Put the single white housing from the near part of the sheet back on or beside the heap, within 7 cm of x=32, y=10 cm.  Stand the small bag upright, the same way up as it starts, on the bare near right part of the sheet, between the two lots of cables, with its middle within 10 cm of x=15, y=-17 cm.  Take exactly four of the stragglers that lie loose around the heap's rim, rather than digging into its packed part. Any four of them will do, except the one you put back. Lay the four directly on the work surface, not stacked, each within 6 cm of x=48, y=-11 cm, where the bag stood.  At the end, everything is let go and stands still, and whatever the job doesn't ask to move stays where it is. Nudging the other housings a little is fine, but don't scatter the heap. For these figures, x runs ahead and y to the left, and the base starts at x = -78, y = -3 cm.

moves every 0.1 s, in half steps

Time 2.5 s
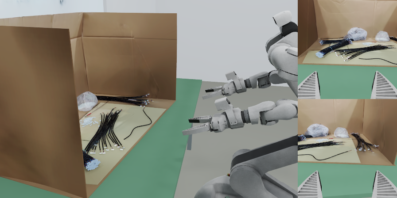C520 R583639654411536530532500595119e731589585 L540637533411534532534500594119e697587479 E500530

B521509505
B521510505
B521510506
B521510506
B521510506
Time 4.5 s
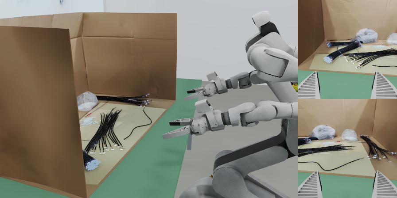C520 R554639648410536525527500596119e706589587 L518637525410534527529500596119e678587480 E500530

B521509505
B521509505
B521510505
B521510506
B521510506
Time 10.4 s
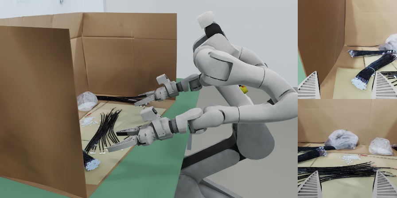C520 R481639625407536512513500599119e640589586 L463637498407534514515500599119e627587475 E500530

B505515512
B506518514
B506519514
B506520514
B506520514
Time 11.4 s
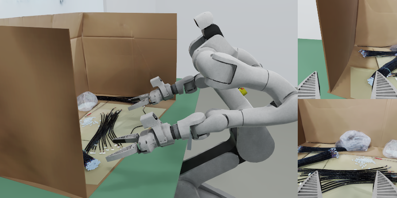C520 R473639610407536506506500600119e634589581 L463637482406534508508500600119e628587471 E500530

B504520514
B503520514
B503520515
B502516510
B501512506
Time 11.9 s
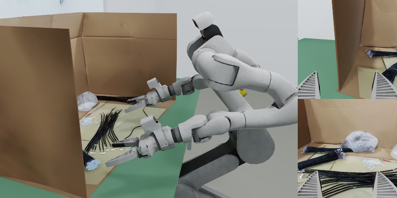C520 R468639601407536502503500600119e631589579 L463637473406534504505500600119e629587468 E500530

B500507503
hold
hold
hold
hold
R489506528500502498460
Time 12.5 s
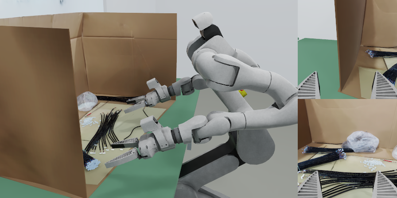C520 R468639602407536502503500600109e629591578 L463637472406534504504500600119e629587467 E500530

R478512555500506494460
R474508557500506494460
R474502557500508496460
R474506563498512496466
R474508567498516496490
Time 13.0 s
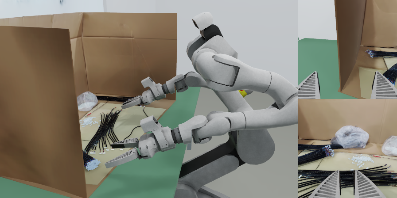C520 R462643617410542509511500599031e620606580 L463637472406534504504500600119e629587467 E500530

R481502545500510498500e471540519
R485504546500512496500e471538519
R488514562500518494500
R484510570498522494500
R489504544498514496500
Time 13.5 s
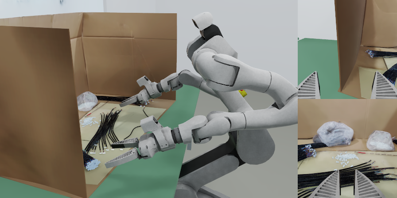C520 R459646631414546521524500597031e609617581 L463637472406534504504500600119e629587467 E500530

R491504544500516498500
R494508564500524496500e448538497
R494512568498526494500e438542500
R494512568496526496500
R496514572496530496500
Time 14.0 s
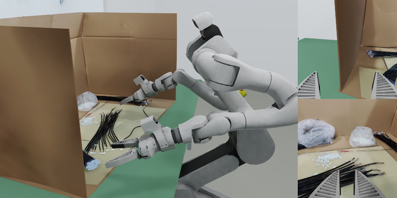C520 R458649647422550538544500590031e595626580 L463637472406534504504500600119e629587467 E500530

R497510550498524496500
R499508552498526496500
R504514562496532496500e424526488
R499510540496522498500e452516503
R503510546496522498500
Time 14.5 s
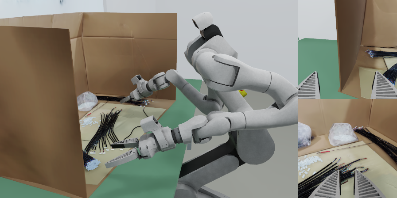C520 R459652660434554553563500578031e578632576 L463637472406534504504500600119e629587467 E500530

R512514564496532496500
R512516566496538496500
R512516562494538496500
R512518558494538498500e410502487
R514516558494538498500e416496490
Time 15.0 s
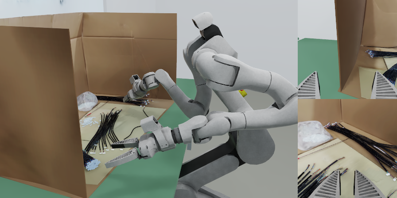C520 R464657676457559568584499553031e557633570 L463637472406534504504500600119e629587467 E500530

R518516556494538498500
R515514552494538500500
R517514550494538500500
R517516546494538500500
R519516543494538500500
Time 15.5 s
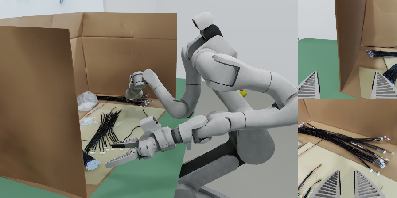C520 R470662690483563576597499522031e536629567 L463637472406534504504500600119e629587467 E500530

R519518543494538500500e406460487
R521518539494538502500e406454487
R509518530492536504500
R517518530494538504500
R519518531496538502500
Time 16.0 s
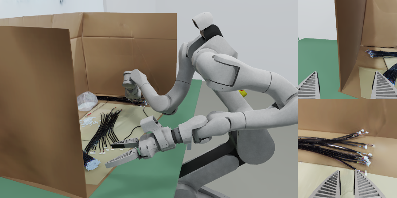C520 R479667701510566574599499488031e515620567 L463637472406534504504500600119e629587467 E500530

R508510516498522502500
R500508508498518504500
R518516513496522502500
R512514512496522502500
R506506508498514502500
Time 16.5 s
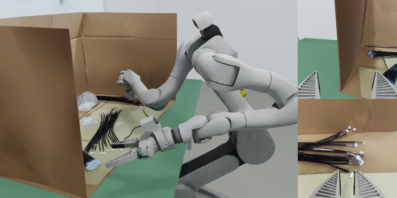C520 R482671704522568570595500470031e504612570 L463637472406534504504500600119e629587467 E500530

R504506506500510502500
R512508506500508500500
R512508504500506500500
R514506504500506498500
R514508506500506498500e486486502
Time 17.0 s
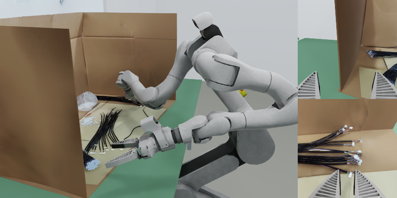C520 R485672705526568568594500465031e501610571 L463637472406534504504500600119e629587467 E500530

R510506506500506500500
R504506502
R504506502
R504504500e494494502
R502504500e494494500
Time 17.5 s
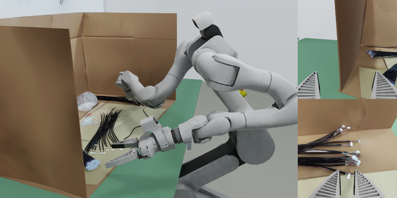C520 R486673706527569568593500463031e500609571 L463637471406534504504500600119e629587467 E500530

R504502500e494494500
hold
Re494494502
R504504502498502500486
R506508506498504500486
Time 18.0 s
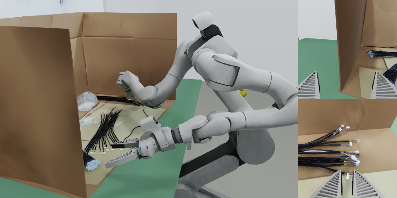C520 R486674706527569567593500462020e499608571 L463637471406534504504500600119e629587467 E500530

R504508508500504500493
R504508506e480478503
R506510506498504500500e476472501
R494506502
R490500500
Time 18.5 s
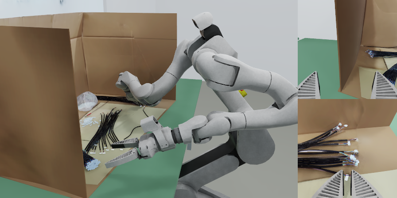C520 R487676707529569566592500460016e496605573 L463637471406534504504500600119e629587467 E500530

R498502502
hold
R500502502
R500502502
R502504502
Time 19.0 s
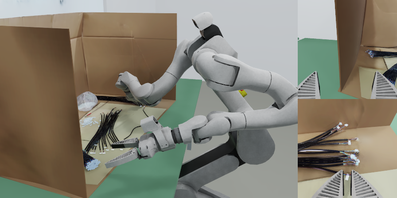C520 R487677707529569566592500460016e496605573 L463637471406534504504500600119e629587467 E500530

R502504502
hold
R502504502
R502504502
R502504502
R500504500
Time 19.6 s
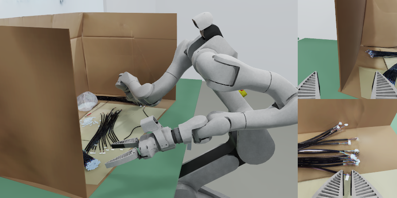C520 R487677707529569566592500460016e496606573 L463637471406534504504500600119e629587467 E500530

R500506500
R500500500
hold
R500500500
R498498498
R498496498
R500496498
R498498498500500500484
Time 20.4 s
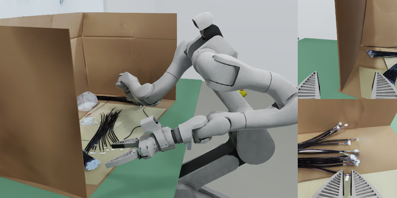C520 R487677707529569566592500460009e496606573 L463637471406534504504500600119e629587467 E500530

R498500498500500500484
hold
hold
R496496492
R494494486
R492486486
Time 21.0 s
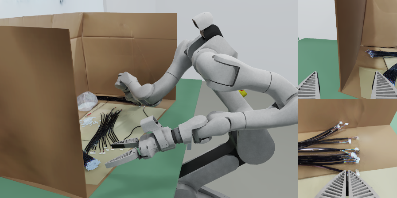C520 R486676706529569566592500460001e497606572 L463637471406534504504500600119e629587467 E500530

R498480488
R498468492
R500460500
R498470502
R498486500
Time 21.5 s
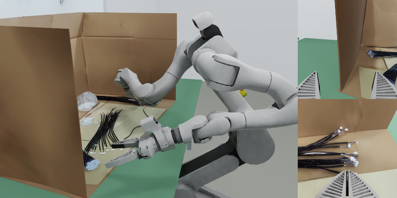C520 R486670705529570566592500460001e497605571 L463637471406534504504500600119e629587467 E500530

R500494500
R500494500
R498496498
hold
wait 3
R472500503500486500499
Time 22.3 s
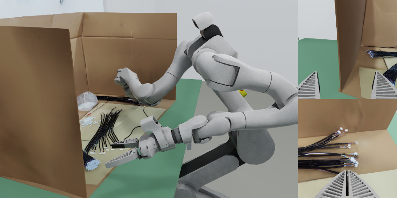C520 R486670705529569566592500460001e496605571 L463637471406534504504500600119e629587467 E500530

R446500505500472500499
R436504508500470500499
R434504510502476500499
R430504512502476500499
R458506507500486500499
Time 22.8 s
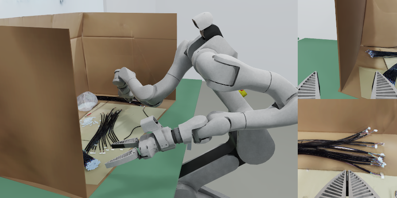C520 R468669707512569571598501483001e498608572 L463637471406534504504500600119e629587467 E500530

R460504509500486500499e494494506
R438502510502480500499e492496510
R426504508500478500499
R452502507500486500499
R454502503502486500499
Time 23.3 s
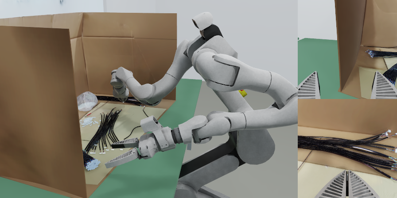C520 R455669708502568573600501497001e497607575 L463637471406534504504500600119e629587467 E500530

R434502500502480502499
R428506498500476500499
R458506501500486500499
R460504489500486500499
R441504478502480500499
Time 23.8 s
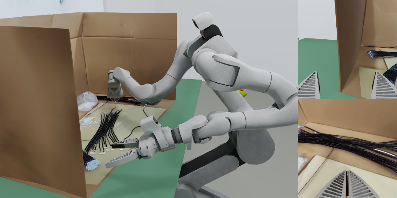C520 R439669706490567573599501513001e498609576 L463637471406534504504500600119e629587467 E500530

R431506472502476500499e520524509
R464510483500486500499e518522514
R477512479500488498499
R459508461500480498499
R445506451500476500499
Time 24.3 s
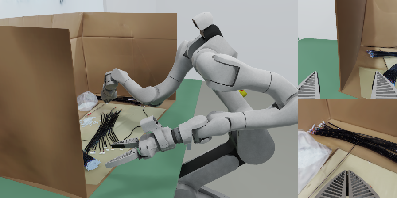C520 R426669698478566571596501529001e502613576 L463637471406534504504500600119e629587467 E500530

R469508469500486500499
R473508465500486502499e526524501
R461506447500480502499e534530501
R469508447502478498499
R485508470500488498499
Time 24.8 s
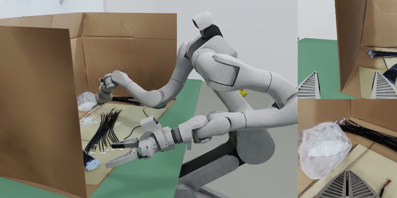C520 R417669687467566568590501544001e508618575 L463637471406534504504500600119e629587467 E500530

R483508462500486500499
R474504443500480502499e536528501
R472508431500476500499e542532503
R495510468502488498499
R493508464500488500499
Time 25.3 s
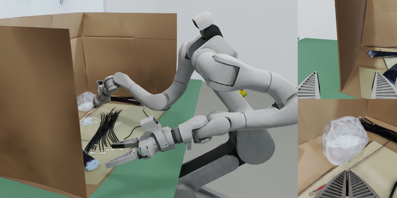C520 R411669675457565563583501556001e514622575 L463637471406534504504500600119e629587467 E500530

R480504441500480500499
R476506429500476500499e538526509
R489508456500486500499e528522515
R499508472502488498499
R493506456500482500499
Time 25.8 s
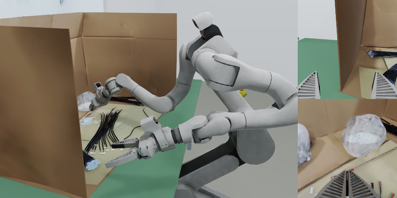C520 R407669661448564556573500568001e521626576 L463637471406534504504500600119e629587467 E500530

R489506452500480500499
R495506464500486500499
R495508470500486500499e529518527
R495512474500484500499e531520535
R504512492502488498499
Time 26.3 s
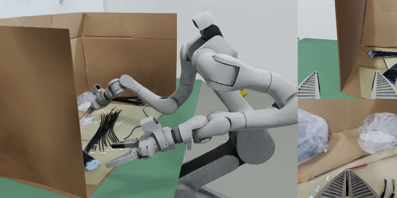C520 R404670653440564548563500578001e527630580 L463637471406534504504500600119e629587467 E500530

R500510486500490500499
R496508484500490500499
R498510490
R500512494
R500514492
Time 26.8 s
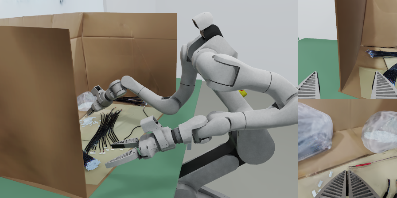C520 R404671650438564546559499581001e529631582 L463637471406534504504500600119e629587467 E500530

R498516494e512506512
R498512496e510506514
R502506504
R502504500
R502506498
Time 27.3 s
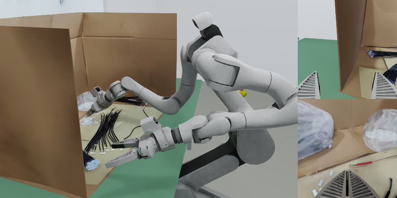C520 R404673650438564545559500581001e530632583 L463637471406534504504500600119e629587467 E500530

R500504498
hold
hold
hold
hold
R500492500500504502540
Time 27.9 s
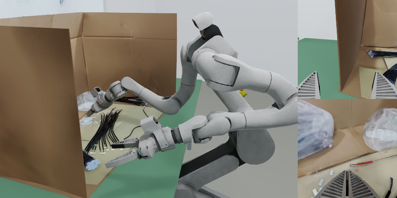C520 R404673650438564545559500581007e530632583 L463637471406534504504500600119e629587467 E500530

R500482500502508502540
R500464498502516504540
R498448500504524506540
R492424506504526506540
R488408514504526506540
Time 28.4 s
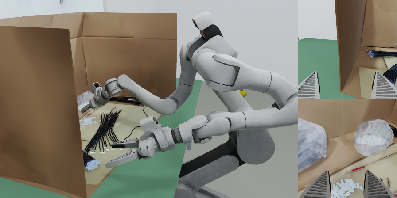C520 R405662652446561558573499569084e524627574 L463637471406534504504500600119e629587467 E500530

R485414540504528506540
R484430562504528506528
R484450574504526506512
R484466572502522506500e442456494
R488478566502518504500e448458491
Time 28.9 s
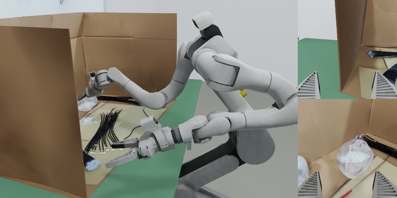C520 R402649668458556571586499551118e510618572 L463637471406534504504500600119e629587467 E500530

R481482541500514504500
R485484538502514504500
R493486538502514502500
R499488536502512502500
R499488530502510502500
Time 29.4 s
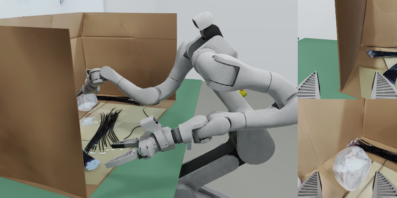C520 R399646676464554576591501542118e503612572 L463637471406534504504500600119e629587467 E500530

R501492526502508500500e480478495
R501494522e482478492
R492496508498502502500
R496496510
R498496514500504502500
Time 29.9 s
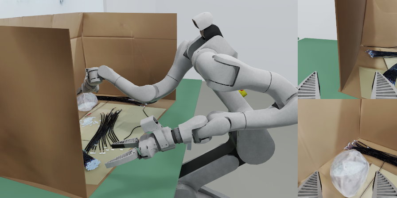C520 R399645680467554577592501539118e500609572 L463637471406534504504500600119e629587467 E500530

R500496516
R502496516
R504498512
R502500508e494490496
R502500506e494490494
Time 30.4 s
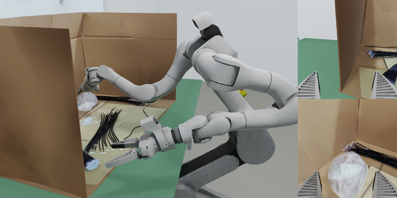C520 R399644682468553578592500538118e499608573 L463637471406534504504500600119e629587467 E500530

hold
hold
R502500504
hold
hold
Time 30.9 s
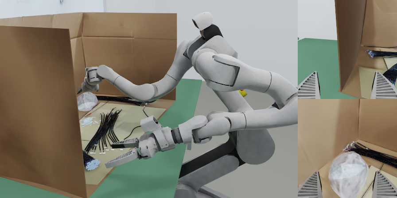C520 R399644682467553578593501538118e498607573 L463637471406534504504500600119e629587467 E500530

hold
hold
R493514520
R483528540500502498500
R480534557
R476532557
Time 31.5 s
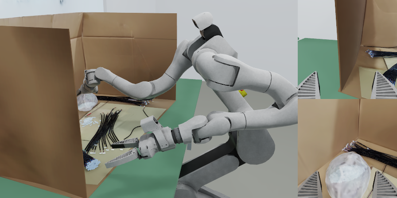C520 R396650690469554578593500537118e495606578 L463637471406534504504500600119e629587467 E500530

R477530553
R483520538
R487516532
R489516528
R491516526
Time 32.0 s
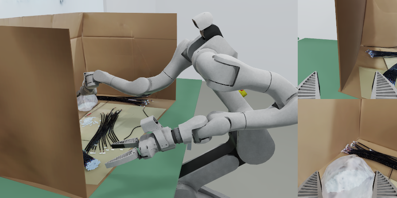C520 R392656698469554578593500537118e491603586 L463637471406534504504500600119e629587467 E500530

R491512520
R492508516e488482510
R494506514e488484506
R490504506
R492506506
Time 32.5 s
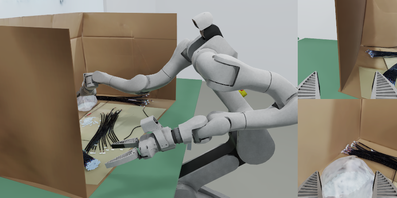C520 R391658702469554578593500537118e489600589 L463637471406534504504500600119e629587467 E500530

R496506510
R496506512
R498504510
R500502506
R500500504
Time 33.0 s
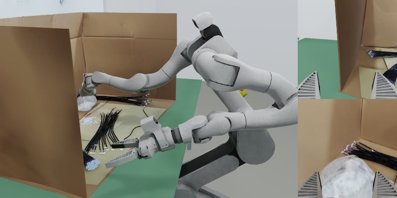C520 R390659703469554578593500537118e488599590 L463637471406534504504500600119e629587467 E500530

hold
hold
hold
hold
R500500500500500500460
R500500500500500500460
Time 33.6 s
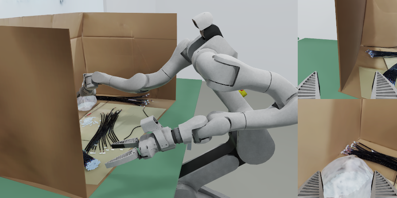C520 R390659704469554578593500537111e488599591 L463637471406534504504500600119e629587467 E500530

R500500500500500500460
R500500500500500500460
R500500500500500500460
R500490500
R500480500
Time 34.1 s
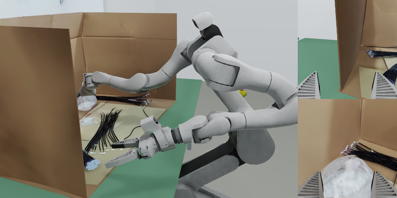C520 R390658704469554578593500537111e488599591 L463637471406534504504500600119e629587467 E500530

R500466498
R498456496
R498450498
R498448498
R498466498
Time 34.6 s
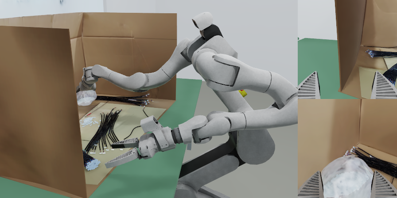C520 R390650704469554578593501537111e488598589 L463637471406534504504500600119e629587467 E500530

R498482496
R498492496
R498492498
R500492498
R500494498
hold
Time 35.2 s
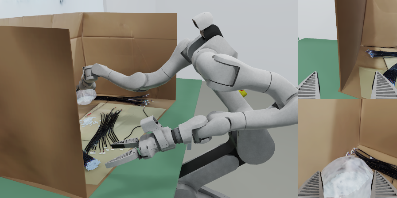C520 R390648704469554578593500537111e488598588 L463637471406534504504500600119e629587467 E500530

hold
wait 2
R524500493
R548500485500498500490
R565506478
R569510474498496500490
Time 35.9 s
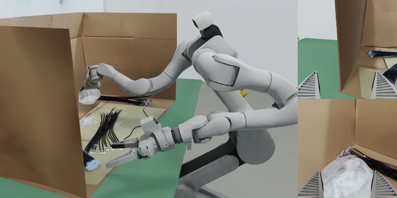C520 R400647701468553578593500538111e494605583 L463637471406534504504500600119e629587467 E500530

R567510474
R567510474500496500490
R567508474
R569510476
R567508474498496500490e558544484
